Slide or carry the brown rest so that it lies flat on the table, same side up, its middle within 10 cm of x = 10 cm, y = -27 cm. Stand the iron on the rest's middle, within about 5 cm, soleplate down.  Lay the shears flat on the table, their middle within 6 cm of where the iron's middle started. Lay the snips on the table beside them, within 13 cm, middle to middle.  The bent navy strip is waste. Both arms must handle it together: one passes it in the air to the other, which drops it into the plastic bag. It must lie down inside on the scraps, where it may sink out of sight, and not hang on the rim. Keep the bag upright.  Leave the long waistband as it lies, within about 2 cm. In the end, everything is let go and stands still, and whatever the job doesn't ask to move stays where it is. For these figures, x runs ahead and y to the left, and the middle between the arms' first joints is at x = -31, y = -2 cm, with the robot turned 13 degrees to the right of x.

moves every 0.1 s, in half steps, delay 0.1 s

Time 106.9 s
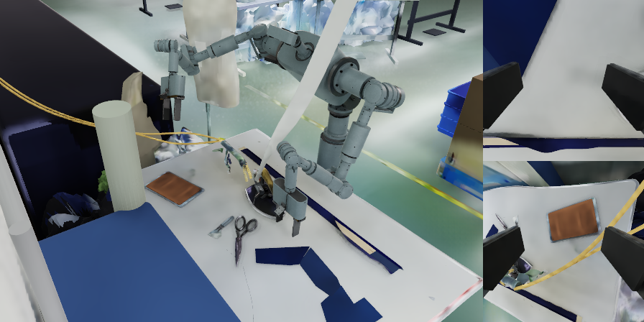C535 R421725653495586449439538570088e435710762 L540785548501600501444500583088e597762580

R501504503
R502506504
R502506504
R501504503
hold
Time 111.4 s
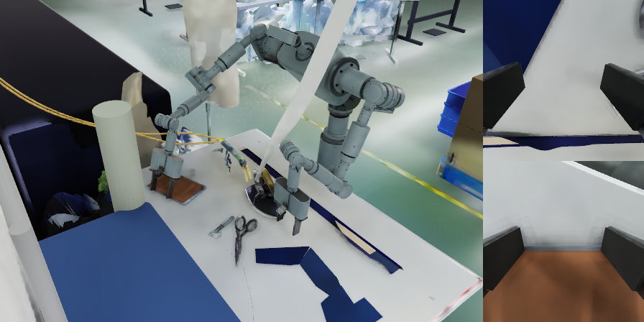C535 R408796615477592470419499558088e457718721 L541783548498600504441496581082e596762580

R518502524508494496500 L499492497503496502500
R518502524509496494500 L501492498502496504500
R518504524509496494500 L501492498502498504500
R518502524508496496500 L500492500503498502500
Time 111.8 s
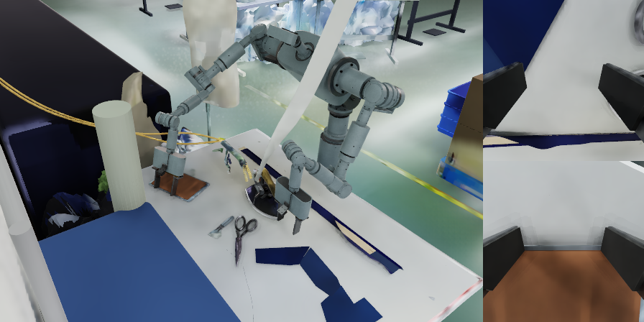C535 R412796619481595474417499555088e456719722 L541781547495600505439493579079e595761580

R516502523507496497500 L498494499503496502500
R517504521507496497500 L499494497503496502494
R518504524509496497500 L501492498503498502494
R518502524511496495500 L501492498502498504500
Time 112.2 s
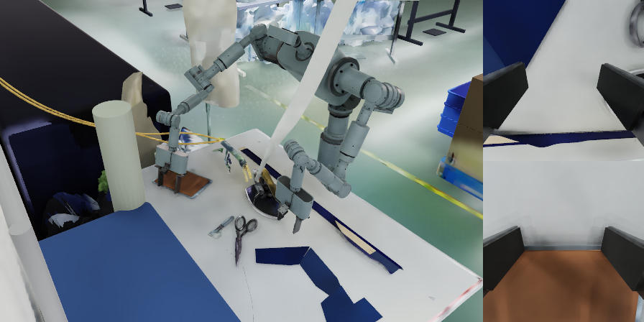C535 R416796624484596478415498553088e455719724 L541780547494600508438490578075e594761580

R518502524509494494500 L499494497502496504500
R518502524508496496500 L499492497503496502500
R518502524508496496500 L500492500503498502500
R517502521508496496500 L500494500502498504500
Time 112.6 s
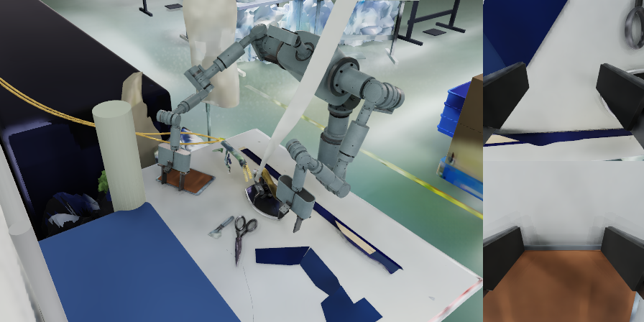C535 R420797629489598484413498550088e455719724 L541778547491599509437487576074e594761580

R516504523508496496500 L501494498502496504495
R518504524508496496500 L501492498503496502495
R519504525508496496500 L498492499503498502500e505498489
R518502524508498496500 L498492499502498504500e508498488
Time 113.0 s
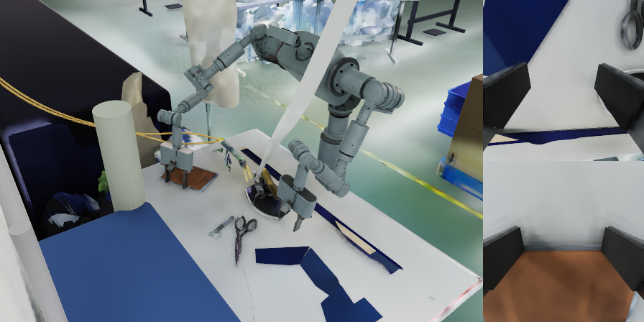C535 R423797633492599489412498547088e454719725 L541777547489599511436484575070e593760580

R518502524508496496500 L502494497502496504500
R519502525508496496500 L501494498503496502500
R516502523508496496500 L499492497503498502500
R516502523508496496500 L499492497502498504494
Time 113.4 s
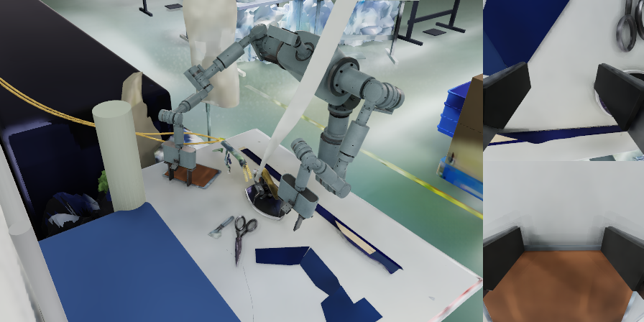C535 R427797638496600495411498545088e454720726 L541775546487598513435482573070e594760579

R518502524509496494500 L501492498502496504494
R518502524508496496500 L501494498503496502500
R519502522508498496500 L499494497503496502500e508498488
R518504524508496496500 L498492499503498502500e509498487
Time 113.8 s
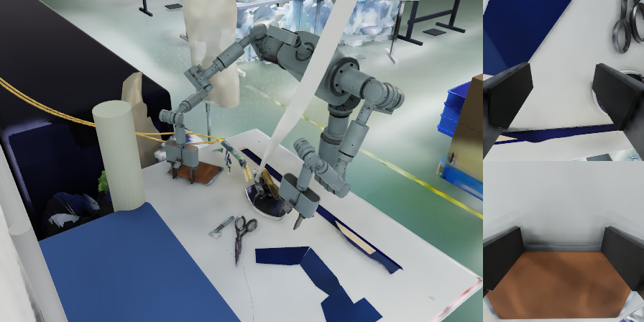C535 R431798643499600501409499542088e454720727 L541774546484598514433479572065e593760579

R519504525511496495500 L501492498502498504500
R517502521508496496500 L501494498
R507490507 L501492498503496502495
R500500500500500500500 L500500500500500500495
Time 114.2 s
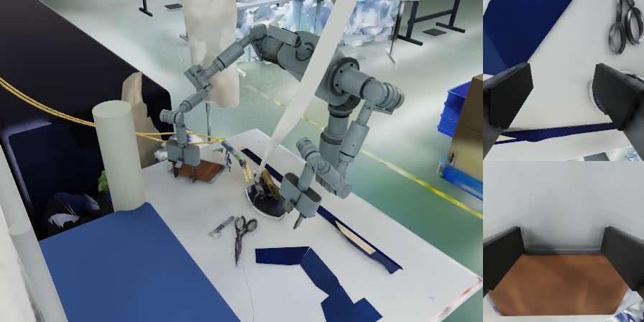C535 R433797646501600505409499541088e454720727 L541772545482597516433476570064e594759577

R500500500500500500500 L500500500500500500500
R508502513
R504502505
hold
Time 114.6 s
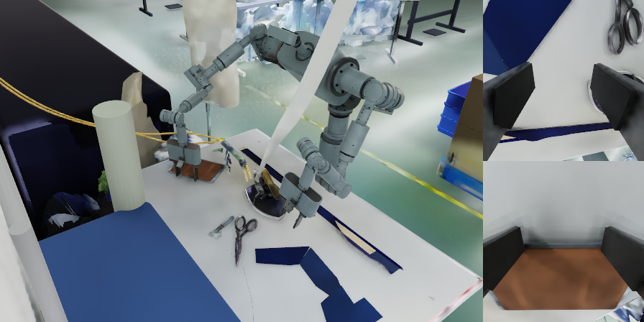C535 R434797647502600506409499540088e454719726 L541772545482597516433476570061e594759577

hold
R495496489 L500498500502498501494
R492492480 L500494500503498502494
R491488474 L499494497
R489488473 L499494497502498504500
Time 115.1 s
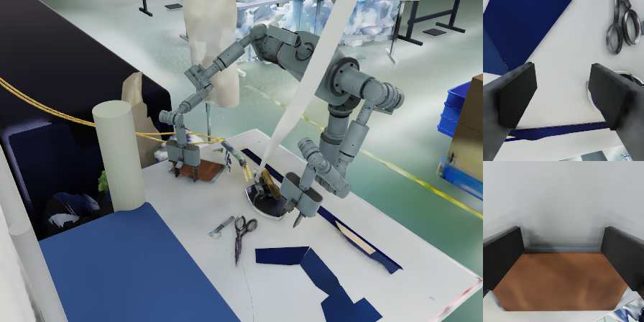C535 R433797645502600507408499540088e455718724 L541772545481597517432475569056e593759577

R491490474 L501494498
R491488474 L501494498503496502500e511500488
R491488474 L501492498e514500486
R494490479 L502494497501498503500
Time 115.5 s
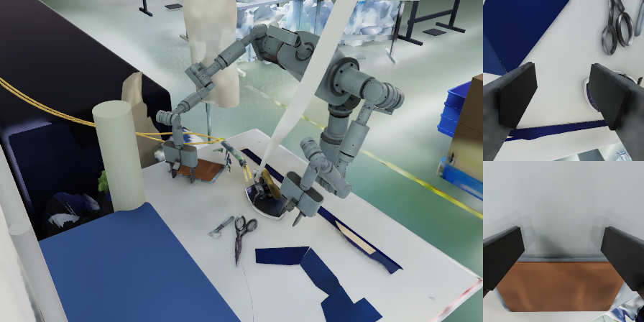C535 R431795640502600507408499540088e457713717 L541770545479596519431472567056e594759576

R498488484500500500465 L499496497
R500484486500500500465 L500496500503498502500
R499482487500500500481 L500496500
R499484487500500500495 L500496500e512500489
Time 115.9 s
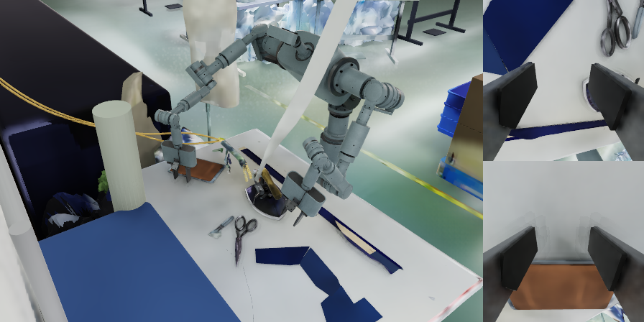C535 R430792636502600507408499540056e459709713 L541769545477595519431470566056e595758575

R499486490 L501496498502498501500e516500487
R499488490 L502498497
R499490490 L501498498
R501490491 L500496500501498503500
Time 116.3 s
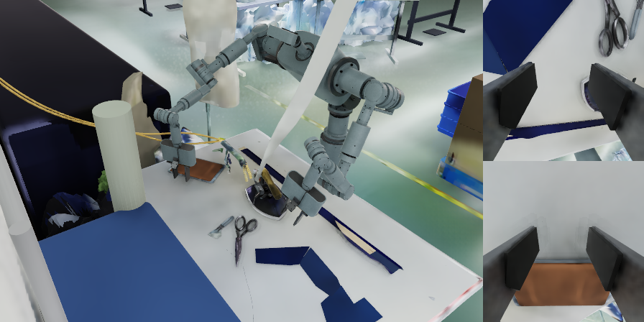C535 R430789634502600507408499540054e460706710 L541769545476595520431469565056e596758573

R500490493
R499490494 Le516500487
R499492494 L500498500e518498483
R502494494
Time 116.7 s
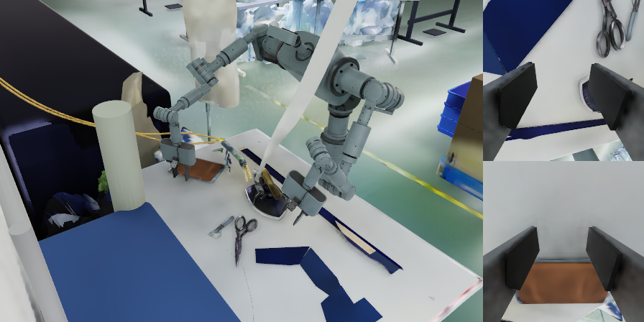C535 R430788633502600507408499540053e461703708 L541768544475595520430468564056e597758573

R501494496 L498498499502498501500
R501494496
R499494497
R499496497 L500498500e521498483
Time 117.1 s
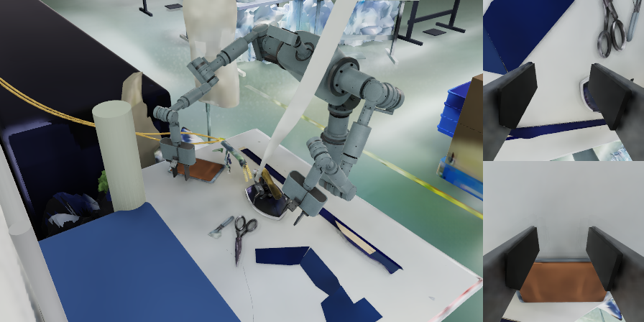C535 R430786632502600507408499540053e461702707 L541768544475595520430468564056e598758572

R499496497 Le523498479
R501496496
R501496496 L500498500
R499496497 L500498500502500501500
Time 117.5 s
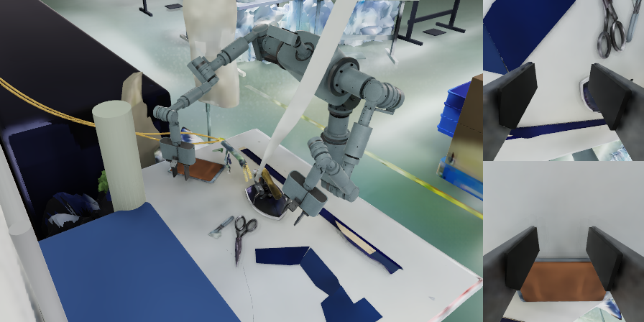C535 R430786632502600507408499540053e462701706 L541768544475595520430468564056e600758570

R499496497
R499496497 Le520498484
R501494496 L500498500e521498483
R501494496 L503498499502498501500
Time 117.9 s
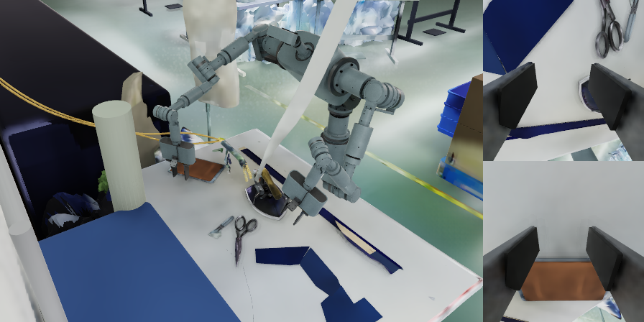C535 R430785631502600507408499540053e462700706 L541767544474594521430467563056e601758569

R499496497
hold
hold
hold
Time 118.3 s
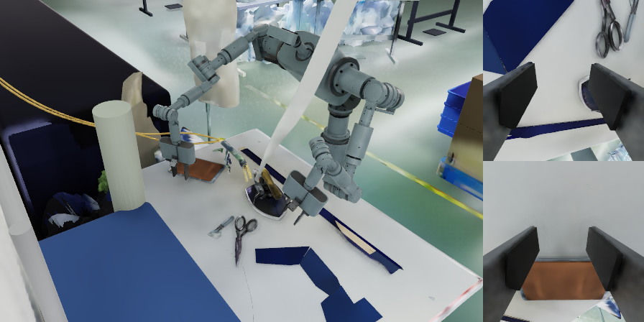C535 R430784631502600507408499540053e463699705 L541767544474594521430466563056e602758568

hold
hold
hold
L501502498e505500496
L506508492e521500490
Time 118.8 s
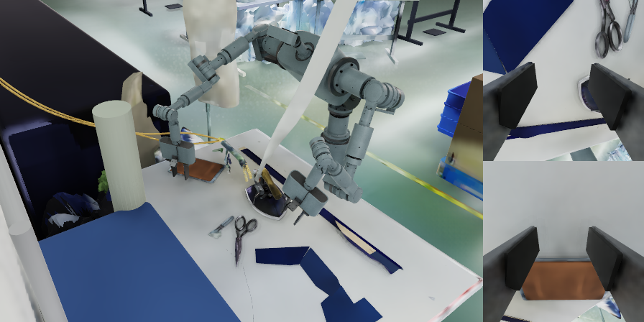C535 R430784630502600507408499540053e463699705 L541767544473594521430466563056e603758568

L513514480499498502500e542502480
L519522472499496504500e568500471
L528528466e588496462
L535528461501496503500e602488455
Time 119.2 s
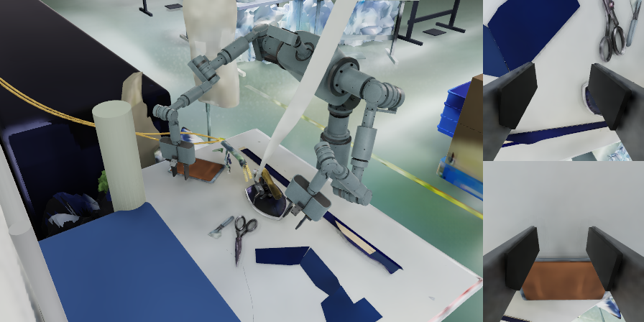C535 R430784630502600507408499540053e463699705 L543770540470593521430464562056e614757563

L541526460502494504500e618478453
L545524461503492502500e628464448
L549520463505492503500e634446447
L550512468507492504500e635430448
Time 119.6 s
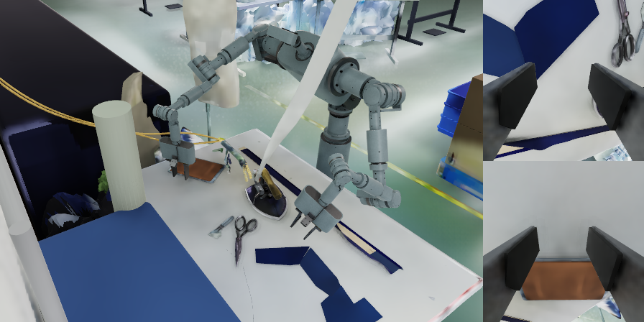C535 R430784630502600507408499540053e463699705 L550775532465591522429460558056e638751553

L549504473509488501500e631410448
L544496477511488502500e619392447
L535488480511486502500e605376450
L527482484512484501500e585362451
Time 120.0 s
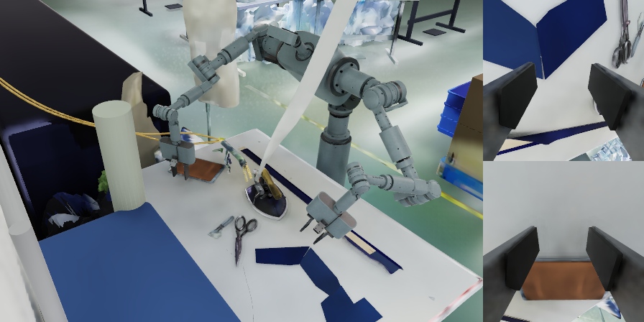C535 R430784630502600507408499540053e463699705 L557774528460588525427452548056e663732543

L518476488513484499500e564352454
L505474489513482499500e540348457
L489472491513480499500e518348462
L481476492511478498500e494352465
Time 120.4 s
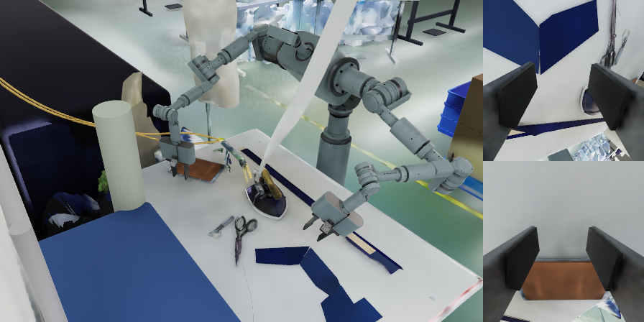C535 R430784630502600507408499540053e463699705 L558768525454584528422446533056e675702533

L471480493511478498500e477360470
L467488495509480497500e459374475
L461490493507480497500e448386480
L460500499505482496500e440402482
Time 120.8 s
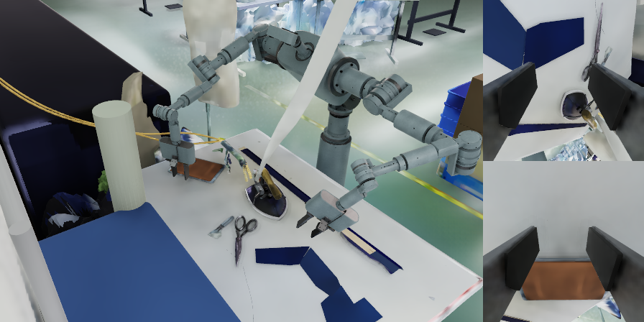C535 R430784630502600507408499540053e463699705 L550764524449582527418445515056e671675528

L459496497504482498500e440418489
L463502497504486498500e441436492
L472506498502488497500e448452495
L480508501502492497500e462468496
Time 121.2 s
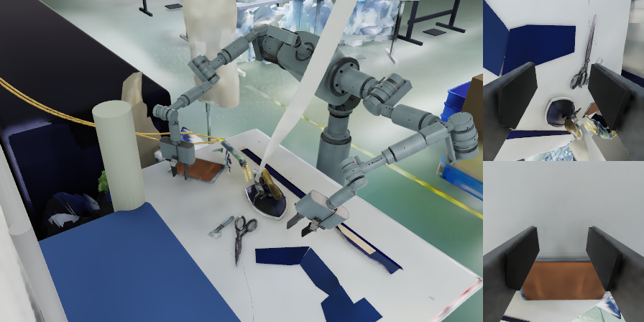C535 R430784630502600507408499540053e463699705 L542763523447582523416445503056e659659525

L487504501e477482499
L496504499e491492499
hold
hold
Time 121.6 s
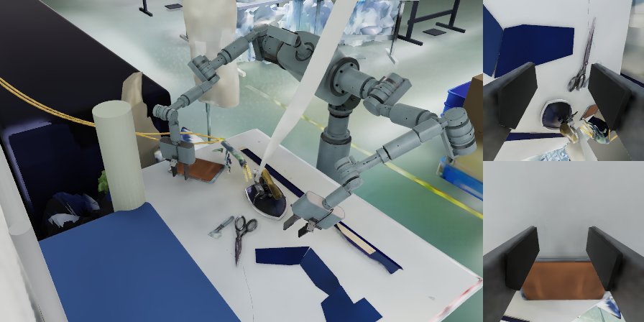C535 R430784630502600507408499540053e463699705 L540764523448582523416446500056e654655525

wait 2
R498498499e500500500
R494490494500498507500e500500500
R494478487500496514500e499500502
R488466482502492523500e501498498
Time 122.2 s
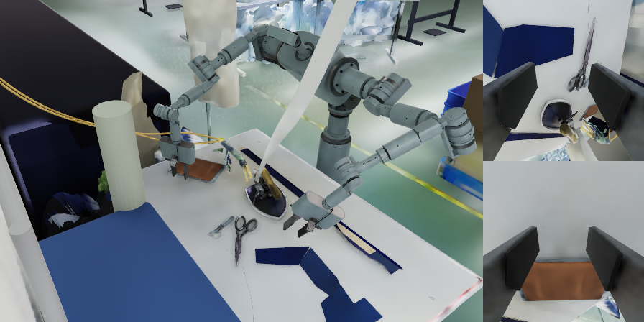C535 R429783629499600506408496540053e463699705 L540764523448582523416446500056e654655525

R488456475501490527500e502496497
R494446469499488533500e502496497
R500436464498488539500e501496498
R507430461497486544500e502494497
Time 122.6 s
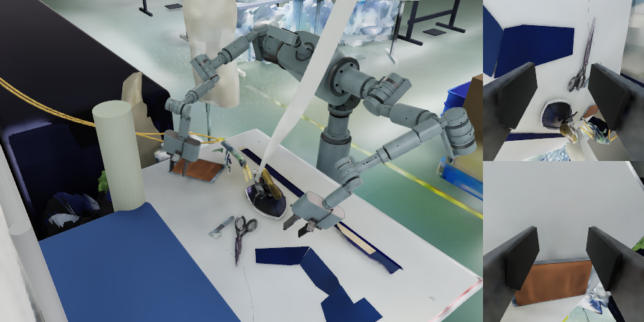C535 R427773624476597506409476533053e463698705 L540764523448582523416446500056e654655525

R519424457493482546500e502494497
R534422456491480547500e501494498
R550420457488478547500e502492497
R568422459483476547500e502490497
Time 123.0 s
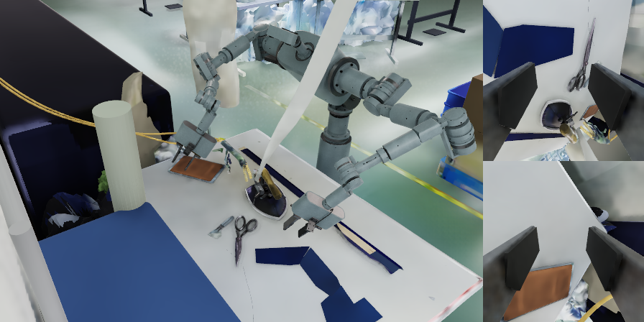C535 R433757615445584496418448524053e463697705 L540764523448582523416446500056e654655525

R584428464480474544500e501490498
R596436475478470543500e501490498
R606444484476468539500e499490497
R616454495476466532500e499490497
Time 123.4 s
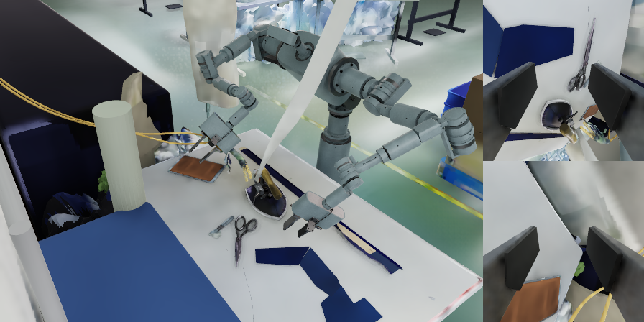C535 R452743609425560472435427519053e463695704 L540764523448582523416446500056e654655525

R621462509477464528500e499488497
R623472521477464523500e499488497
R619480534479464517500e499488497
R611488543479464513500e498488499
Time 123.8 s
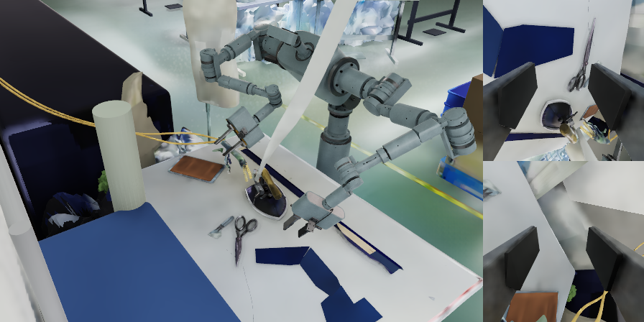C535 R477736612427538444445418517053e463693704 L540764523448582523416446500056e654655525

R602494549483466508500e498488499
R591496551485468504500e498490499
R577498551487472501500e498490499
R562500548491476499500e498492499
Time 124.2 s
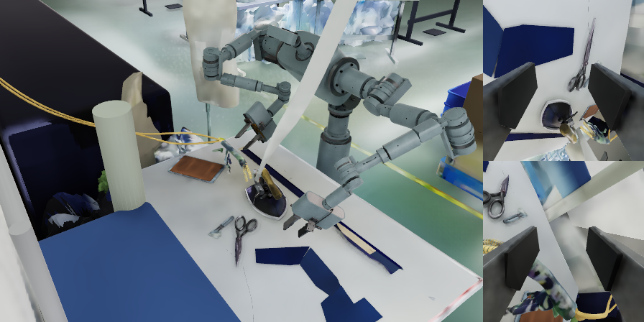C535 R498736623441527424445418513053e463691703 L540764523448582523416446500056e654655525

R548498539494480498500e498492499
R535498530496486499500e500494500
R519498518496492499500e501498498
R508496503e500500500
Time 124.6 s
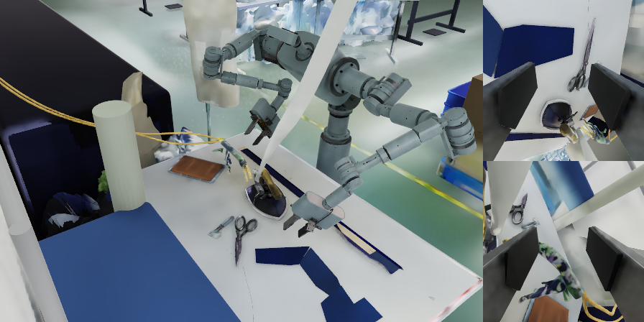C535 R507736631452525416443418509053e463689703 L540764523448582523416446500056e654655525

R502494497
R501494498
R501496498
R502496497
R501496498
hold
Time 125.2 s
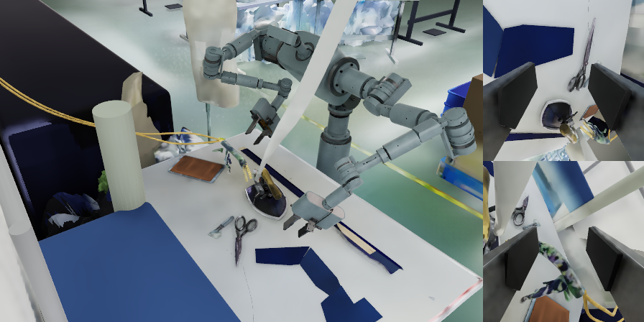C535 R508736632452524415443419509053e463691703 L540764523448582523416446500056e654655525

hold
R509522497505498503500e506518499
R538576494514488512500e516560498
R575632499520474521500e531604501
R602656510522468524500e544624505
R608640519518468524500e550614507
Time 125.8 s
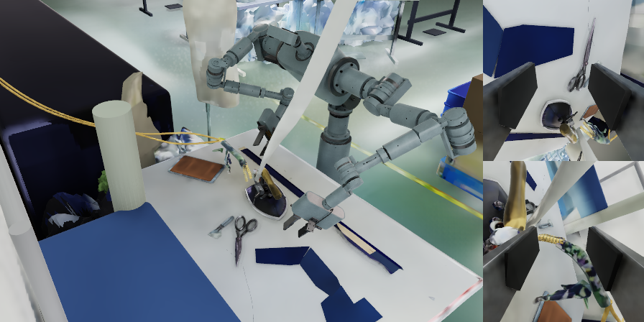C535 R518754631461527412452412494053e467703703 L540764523448582523416446500056e654655525

R581590515511476517500e536576507
R535538509506490506500e517530504
R506508502
hold
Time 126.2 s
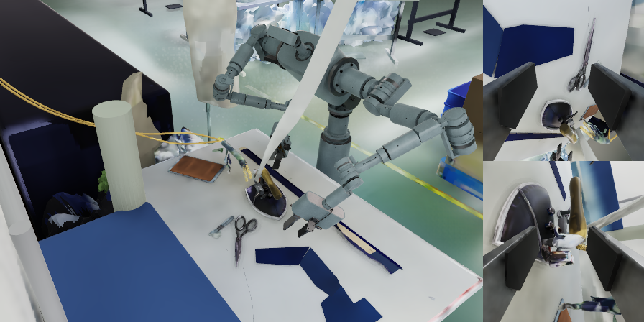C535 R532770634470530410463409481053e473717704 L540764523448582523416446500056e654655525

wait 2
R503498492497502501500e504508501
R513492470493502503500e517528504
R522488445488504507500e532552509
R524486427483508511500e552572513
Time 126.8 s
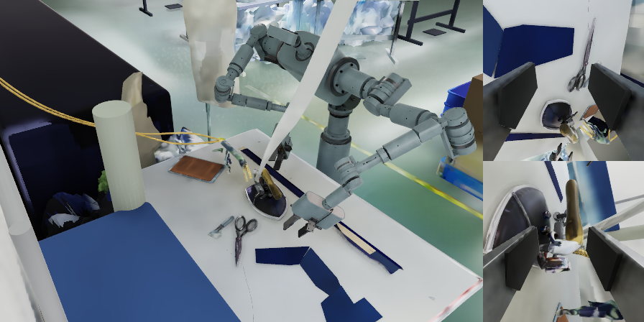C535 R533769629468526409465407486053e476721705 L540764523448582523416446500056e654655525

R522486423483512515500e567584518
R512490428486518522500e578590523
R502500439489520527500e587588529
R498510453496520528500e588578530
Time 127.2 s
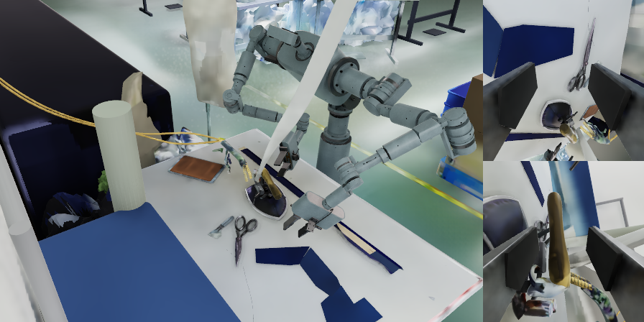C535 R536765613457509410479402500053e489737709 L540764523448582523416446500056e654655525

R495518468502520530500e585566530
R496522481506518528500e578552528
R498524492508514520500e560534521
R498518499507508512500e534514506
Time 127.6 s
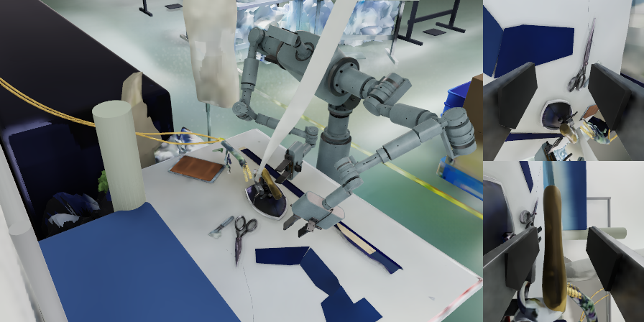C535 R535768606445499417501400501053e505751716 L540764523448582523416446500056e654655525

R500508500e508496491
Re498488484
Re496488485
Re494486484
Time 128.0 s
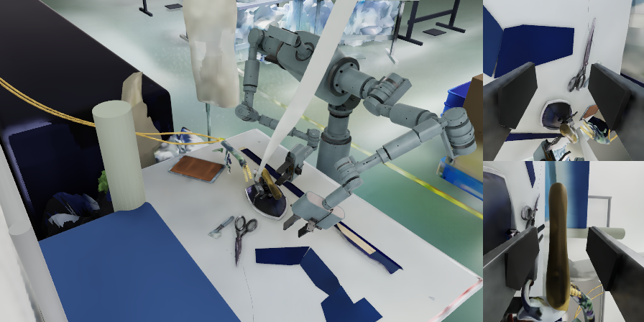C535 R535769606443498418504400499053e509754718 L540764523448582523416446500056e654655525

Re494486484
R478504490499502497500e490498501
R434512473503504492500e468490498
R423510468503504492500e461488498
R455502485e479492498
R489500498
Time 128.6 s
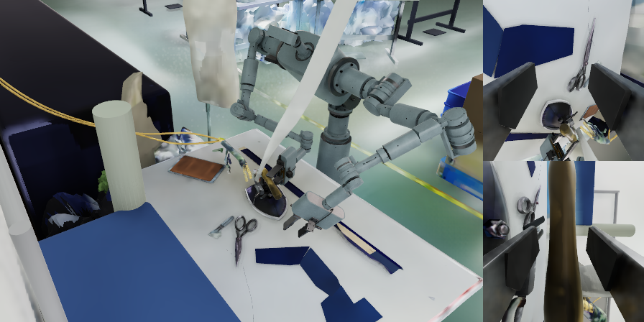C535 R524771601441502420500400498053e504752718 L540764523448582523416446500056e654655525

hold
hold
hold
R500500500500500500460
R500500500500500500460
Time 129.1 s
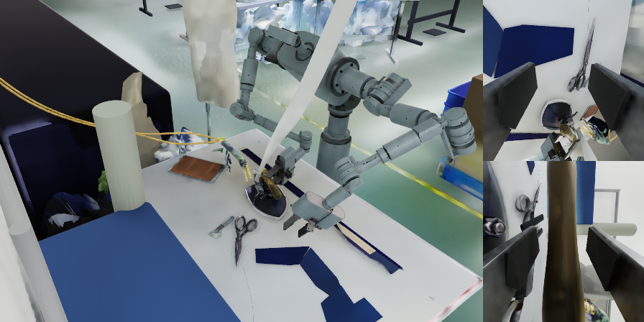C535 R523771600440502420500400498045e504752718 L540764523448582523416446500056e654655525

R500500500500500500464
R500500500501500498467
R500500500501500498466
R500500500498500499466
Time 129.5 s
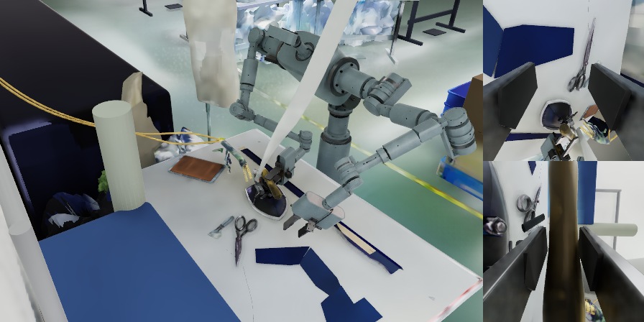C535 R523771601440503420500400497034e504752718 L540764523448582523416446500056e654655525

R500488500
R500476500
R497472501e504512515
R500480500e513520521
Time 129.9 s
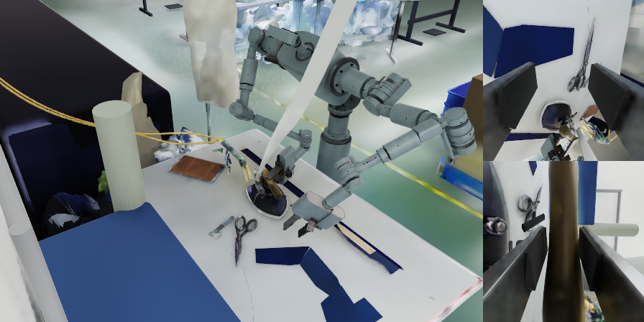C535 R523770601441503419499400497034e503752718 L540764523448582523416446500056e654655525

R499494502
hold
hold
hold
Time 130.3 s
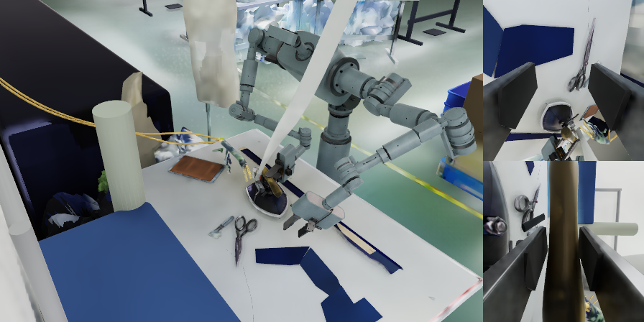C535 R523769601441504420498400497034e504754721 L540764523448582523416446500056e654655525

hold
hold
hold
hold
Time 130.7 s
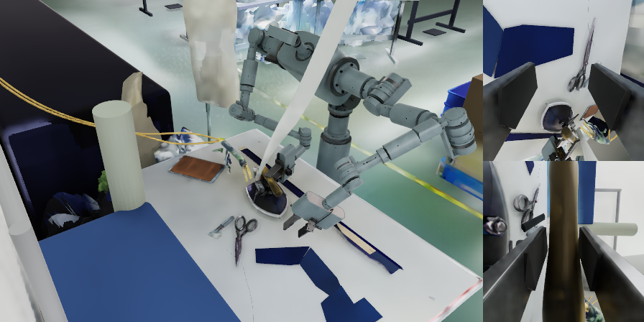C535 R523768601441504420499400496034e504754721 L540764523448582523416446500056e654655525

R550492512500490500490e504498498
R641482541500472500490e506496492
R658482552498466499490e506496492
R582490528500482500490e502498497
R514498507
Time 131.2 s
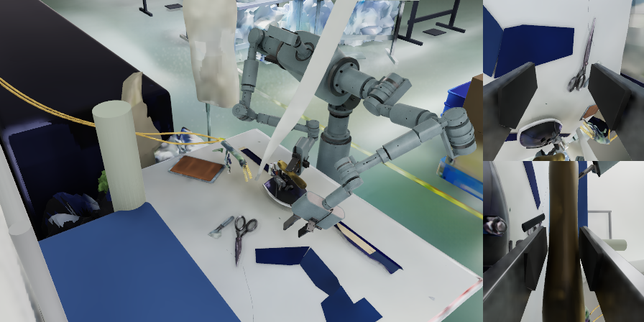C535 R546766608455503411499400497034e505754720 L540764523448582523416446500056e654655525

hold
hold
hold
hold
